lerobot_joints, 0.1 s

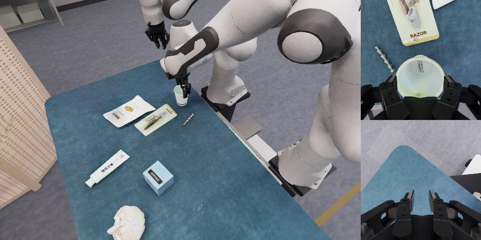R joints -12 -35 -40 -159 -42 120 77, 183 -543 213, -19 -13 -97, -60 80 1, 26. L joints -37 25 -33 -119 20 139 -119, 209 -294 115, -1 0 -100, -14 -99 0, 67. Camera 581 306 795, -32 -53 -79, -86 52 0
{"right_j1.pos": -12.1, "right_j2.pos": -35.5, "right_j3.pos": -39.9, "right_j4.pos": -159.1, "right_j5.pos": -41.7, "right_j6.pos": 120.4, "right_j7.pos": 77.1, "right_grip.pos": 30, "left_j1.pos": -36.9, "left_j2.pos": 25.0, "left_j3.pos": -32.9, "left_j4.pos": -119.2, "left_j5.pos": 19.7, "left_j6.pos": 138.7, "left_j7.pos": -119.0, "left_grip.pos": 78}

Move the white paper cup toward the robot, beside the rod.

{"right_j1.pos": -12.1, "right_j2.pos": -35.5, "right_j3.pos": -39.9, "right_j4.pos": -159.1, "right_j5.pos": -41.7, "right_j6.pos": 120.4, "right_j7.pos": 77.1, "right_grip.pos": 30, "left_j1.pos": -38.0, "left_j2.pos": 26.7, "left_j3.pos": -31.6, "left_j4.pos": -118.3, "left_j5.pos": 21.3, "left_j6.pos": 139.3, "left_j7.pos": -120.2, "left_grip.pos": 78}
